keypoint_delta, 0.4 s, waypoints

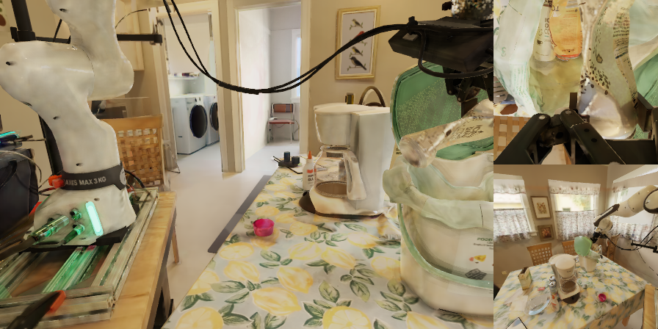R 361 69 429, 35 88 31, -16 -27 95, 56. Camera 383, -1 27 96, 100 4 0

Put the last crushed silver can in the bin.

R528543505540476520522482508
